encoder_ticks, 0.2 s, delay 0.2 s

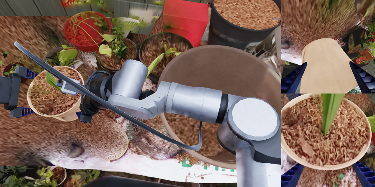R joints -101 -24 80 -81 90 -38 81, 401 229 194, 15 70 -69, 99 -6 15, 103. L joints -18 70 9 -73 107 87 13, 402 382 181, 32 -58 -74, 93 7 35, 103. Camera 143 -15 812, 44 6 -90, 13 -99 0
900,1770,2959,1124,3075,1617,2971,103,1840,2840,2152,1215,3270,3041,2200,103

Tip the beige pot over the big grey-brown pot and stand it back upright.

899,1686,2907,1081,3009,1587,2903,103,1784,2846,2136,1127,3279,3027,2083,103
